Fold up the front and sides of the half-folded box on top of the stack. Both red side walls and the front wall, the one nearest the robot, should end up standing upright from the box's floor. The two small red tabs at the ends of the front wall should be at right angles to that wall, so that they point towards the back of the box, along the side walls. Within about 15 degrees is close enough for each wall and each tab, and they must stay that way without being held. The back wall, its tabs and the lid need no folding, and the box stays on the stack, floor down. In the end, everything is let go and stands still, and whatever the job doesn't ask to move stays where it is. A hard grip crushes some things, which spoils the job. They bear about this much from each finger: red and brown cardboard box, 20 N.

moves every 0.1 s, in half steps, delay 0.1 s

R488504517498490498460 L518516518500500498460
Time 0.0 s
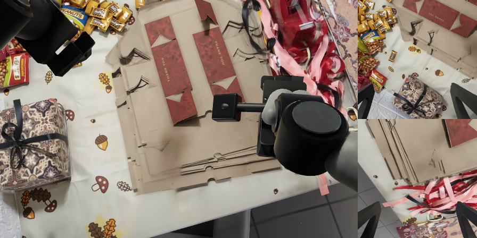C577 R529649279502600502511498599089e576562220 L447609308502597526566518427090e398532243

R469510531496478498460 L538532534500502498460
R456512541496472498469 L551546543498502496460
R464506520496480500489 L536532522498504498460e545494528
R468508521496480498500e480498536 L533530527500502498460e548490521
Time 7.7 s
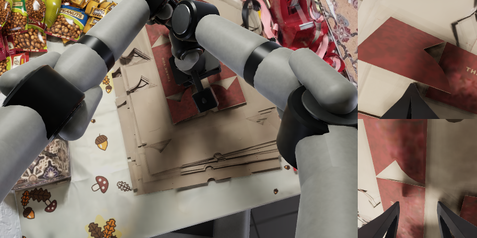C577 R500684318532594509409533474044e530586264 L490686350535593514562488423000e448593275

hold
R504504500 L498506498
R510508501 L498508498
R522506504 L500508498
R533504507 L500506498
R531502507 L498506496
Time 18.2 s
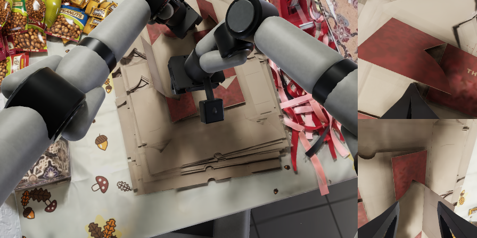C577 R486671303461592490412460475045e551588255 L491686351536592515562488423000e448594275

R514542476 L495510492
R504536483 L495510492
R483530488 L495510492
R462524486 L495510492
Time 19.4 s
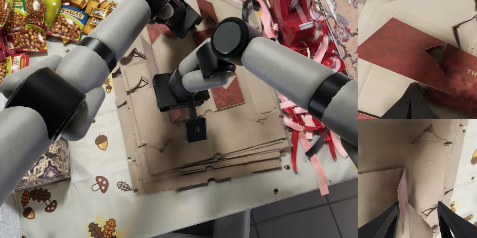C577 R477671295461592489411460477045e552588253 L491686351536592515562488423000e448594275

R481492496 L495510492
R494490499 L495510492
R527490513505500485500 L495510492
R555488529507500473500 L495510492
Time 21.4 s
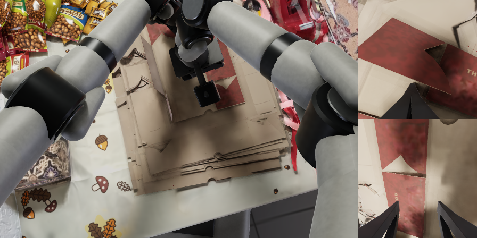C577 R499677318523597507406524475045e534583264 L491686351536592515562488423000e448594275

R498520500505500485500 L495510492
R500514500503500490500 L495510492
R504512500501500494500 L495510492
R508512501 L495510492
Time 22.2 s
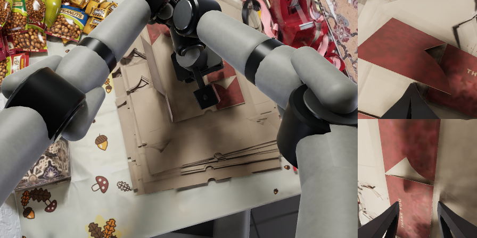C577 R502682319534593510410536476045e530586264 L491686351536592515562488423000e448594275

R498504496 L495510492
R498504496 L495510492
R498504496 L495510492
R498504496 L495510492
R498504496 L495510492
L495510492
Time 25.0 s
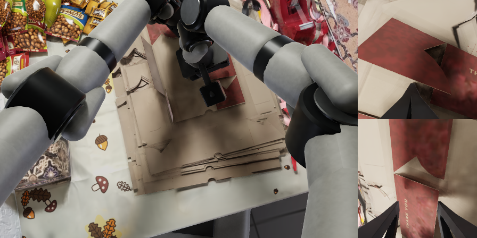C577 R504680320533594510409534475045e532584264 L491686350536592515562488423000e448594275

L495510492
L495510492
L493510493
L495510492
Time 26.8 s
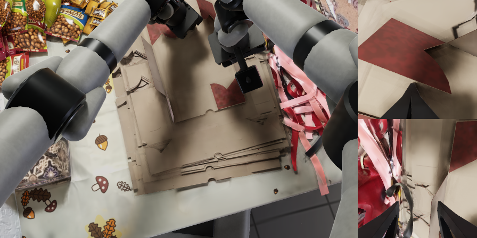C577 R521670323534594509410535476045e539577262 L491686351536592515562488423000e448595275

R439482472 L493512493
R446492465 L493512493
R455502454502500502500 L493512493
R470506461 L493512493
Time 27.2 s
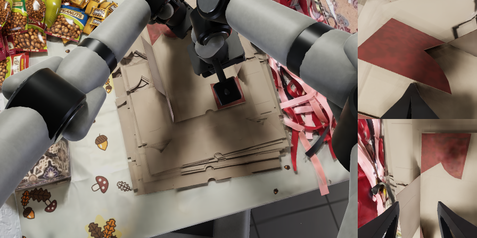C577 R510668316533594509410534475045e541575261 L491686351536592515562488423000e448595275

R484516461499502506500 L493512493
R485526455499504508500 L493512493
R488522461499502506500 L493512493
R489530467497500508500 L493512493
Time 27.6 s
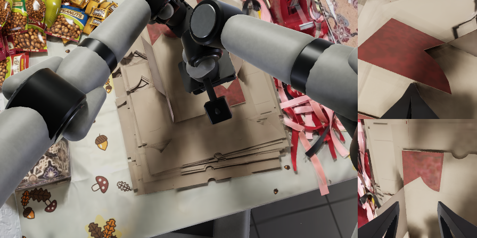C577 R506672307530595509409532475045e544575259 L491686351536592515562488423000e448595274

R492532477499502508500 L493512493
R494530481499502508500 L493512493
R492534481497500508500 L493512493
R493528491499500508500 L493512493
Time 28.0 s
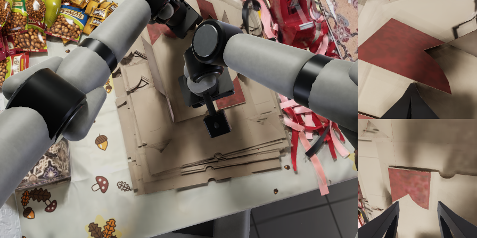C577 R505677302527596507407528475045e546578258 L491686351536592515562488423000e448595274

R496524496501500508500 L493512493
R498520498501500506500 L493512493
R500518498499502506500 L493512493
R500514502 L493512493
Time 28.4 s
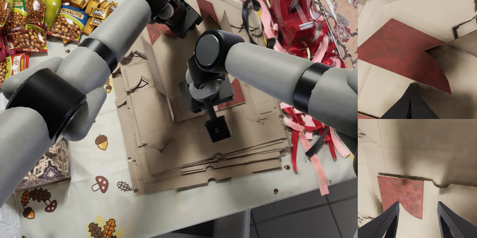C577 R504681301524597507407525474045e547581257 L491686351536592515562488423000e448595274

R504510504 L493512493
R505508506 L493512493
R505508506 L493512493
R504506504 L493512493
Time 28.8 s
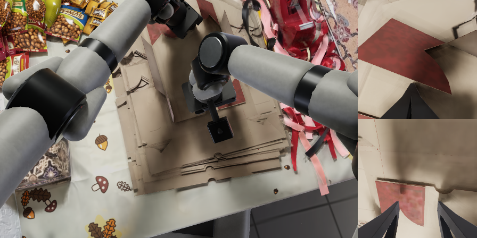C577 R505684301523597506406524475045e547582257 L491686351536592515562488423000e448595274

L493512493
L493512491
R496500502 L493512493
L493512491
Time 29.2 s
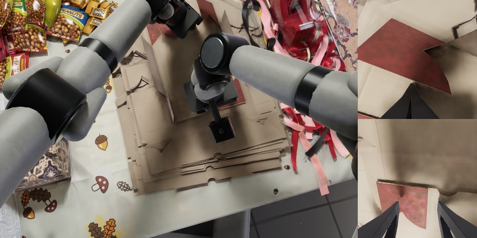C577 R506684301523597506406524475045e547582257 L491686351536592515562488422000e448595274

L493512491
L493512491
L493512493
L493512493
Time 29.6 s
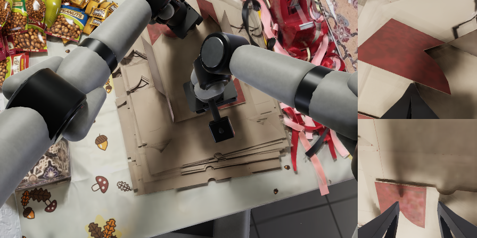C577 R506684301522597506406523475045e547582257 L491686351536592515562489422000e448595274

R504506504500500504500 L493512491
R509512505499498508500 L493512491
R521510506 L493512491
R529504505 L493512493
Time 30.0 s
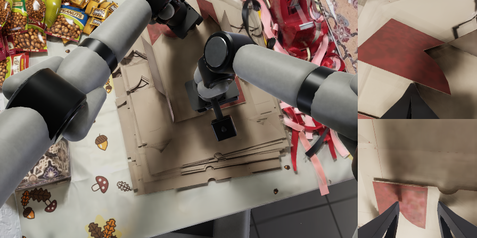C577 R506685302518598506405519474045e547583257 L491686351535592515562489422000e448595274

R525502506 L493512493
R521502504 L493512491
R517500504 L493512491
R516500502 L493512491
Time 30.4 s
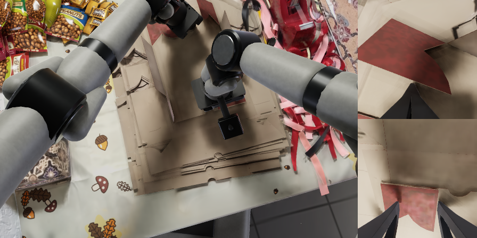C577 R509686303517598506405518473045e548583256 L491686351536592515562489422000e448595274

R514494503 L493512493
R515488505 L491512491
R514480503 L493512491
R512474503 L491512491
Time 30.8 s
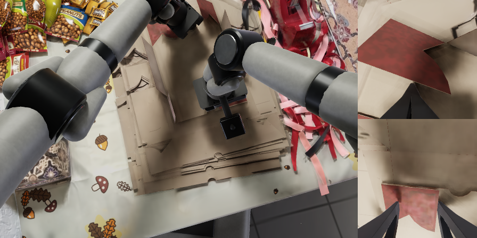C577 R510685303517598505405518474045e549582256 L491686351536592515562489422000e448595274

R504480502503502490500 L489512493
R498490500504502483500 L489512493
R490496501506500481500 L491512493
R486498497505498485500 L489512493
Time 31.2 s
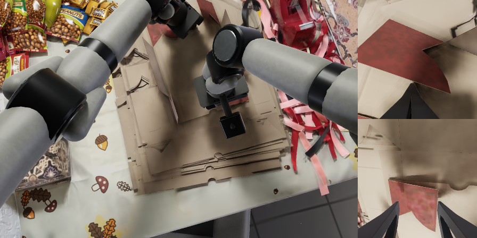C577 R511682303522597506406523475045e549580256 L491686351536592515562488422000e448595274

R486500499505498487500 L489512493
R488502501505500485500 L491512493
R488506501506500483500 L489512493
R488504501505500487500 L489512493
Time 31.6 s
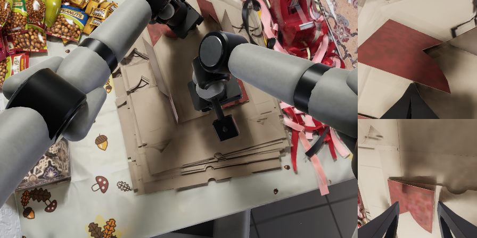C577 R510683303533594509409534475045e546581257 L491686351536592515562488422000e448595274

R492502499501500494500 L489512493
R496502498 L489512493
L489512493
L491512493
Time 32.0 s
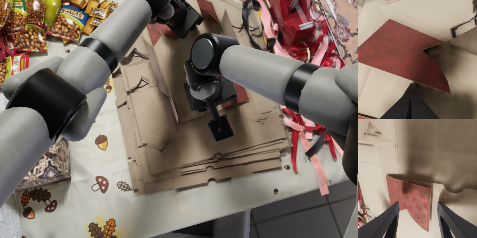C577 R509683303536593510411537475045e544581258 L491686351536592515562488422000e448595274

L489512493
L489512493
L489512493
L489512493
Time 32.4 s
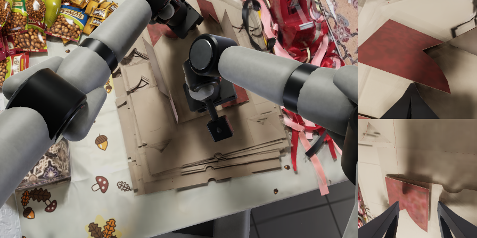C577 R508683303537593510411538476045e544582259 L491686351536592515562488422000e448595274

L489512493
R515502505500496500500 L489512493
R527504507500492500500 L489512493
R529498507500494500500 L489512493
R527488505 L489512493
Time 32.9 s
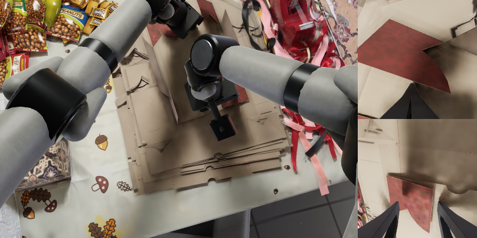C577 R510684304536592512411538473045e544581258 L491686351536592515562488422000e448595274

R521470504 L491512493
R517456506 L489512493
R538444514 L489512493
R556438520 L489512493
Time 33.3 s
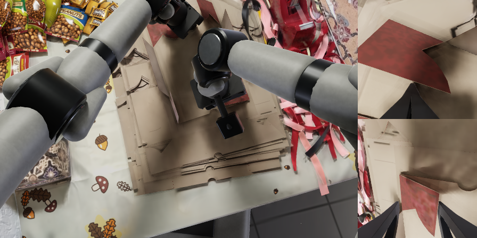C577 R513679304536593511412538473045e547578257 L492686351536592515562488422000e448595274

R562454520 L489512493
R550470519 L489512493
R533486513 L489512493
R527492509 L489512493
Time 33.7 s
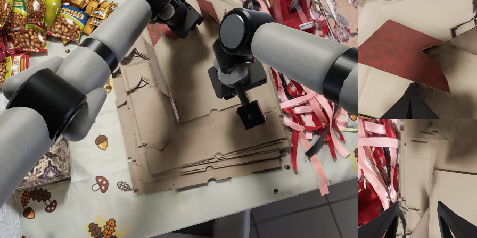C577 R522671307537592512412539473045e550572255 L492686351536592515562488422000e448595274

R519488508 L489512493
R508486503 L489512493
R481474496 L489512493
R461464490 L489512493
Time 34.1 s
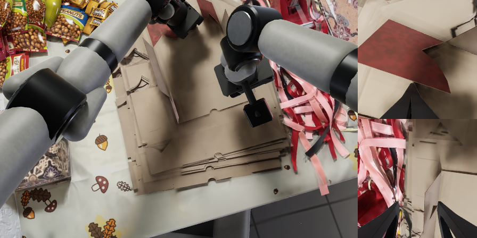C577 R525671308537592511412539473045e551571255 L492686351536592515562488422000e448595274

R440468500499498508500 L489512493
R433478513498498516500 L489512493
R423484518496498521500 L489512493
R443490510494498517500 L489512493
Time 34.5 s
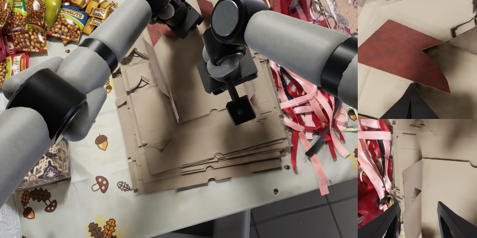C577 R514665308531594510410533473045e549569256 L492686351536592515562488422000e448595274

R440494504492498519500 L489512493
R430494505492498523500 L489512493
R426492508492498523500 L489512493
R422494504490498525500 L489512493
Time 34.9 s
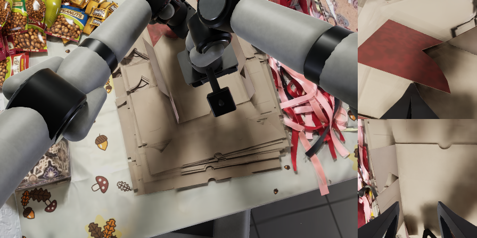C577 R504664310521597507407522472045e545571259 L492686351536592515562488422000e448595274

R422496502489500529500 L489512493
R442496500492498523500 L489512493
R445498498492498525500 L489512493
R439500498491498529500 L489512493
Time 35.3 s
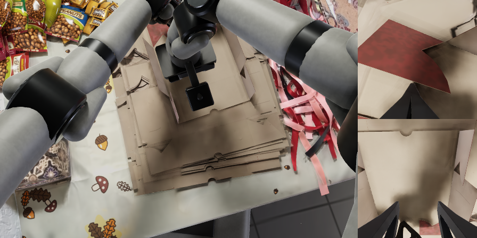C577 R489663311503600502404504471045e541575261 L492686351536592515562488422000e448595274

R440504500489500533500 L489512493
R443510494489498533500 L489512493
R455514493489498533500 L489512493
R461516490487498533500 L489512493
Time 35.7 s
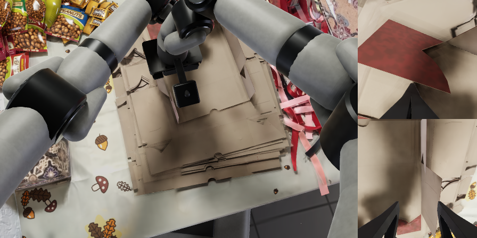C577 R478664311482598496406481472045e540581262 L492686351536592515562488422000e448595274

R469520491489498531500 L489512493
R475524490491498527500 L489512493
R483530490494498517500 L489512493
R489532491497500506500 L489512493
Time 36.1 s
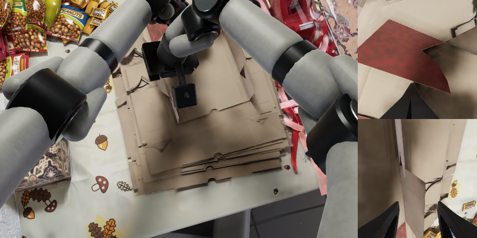C577 R473669311464593490411462473045e539589262 L492686351536592515562488422000e448595274

R498526496 L489512493
R504518502 L489512493
R507508505 L489512493
R510502503 L489512493
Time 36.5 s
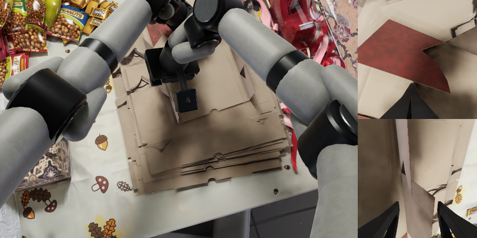C577 R473674310463592489412461474045e538593261 L492686351536592515562488422000e448595274

R510498503 L489512493
R515498505 L489512493
R512498501 L489512493
R512498501 L489512493
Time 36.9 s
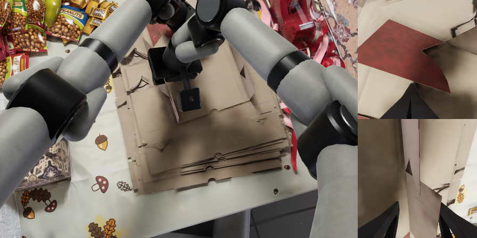C577 R474674311462592489412461473045e538594261 L492686351536592515562488422000e448595274

R512498501 L489512491
R516498502 L489512493
R517498504 L489512491
R514500503 L489512493
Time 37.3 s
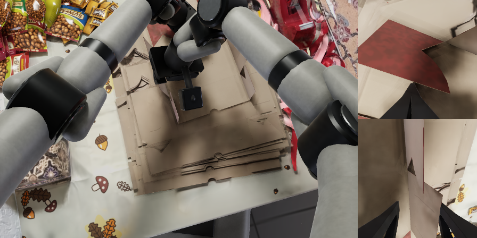C577 R475674311462592489412460473045e538594261 L492686351536592515562488422000e448595274

R510498499 L489512493
R506498497 L489512491
R508498499 L489512493
R506498499 L489512493
